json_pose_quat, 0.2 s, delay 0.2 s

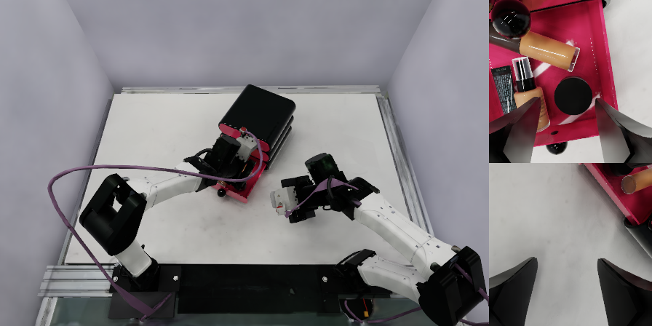R 202 -120 134, 18 64 -74, 90 20 39, 60. L 315 39 89, 52 -42 -74, -63 -78 0, 58. Camera -163 1 959, 51 2 -86, 1 -100 -2
{"right": {"position": [0.202, -0.120, 0.134], "rotation": [0.116, -0.536, -0.765, -0.338], "gripper": 0.060}, "left": {"position": [0.315, 0.039, 0.089], "rotation": [0.118, 0.880, -0.313, 0.337], "gripper": 0.058}}

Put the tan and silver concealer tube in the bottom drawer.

{"left": {"position": [0.310, 0.080, 0.102], "rotation": [0.040, 0.924, -0.140, 0.354], "gripper": 0.059}}
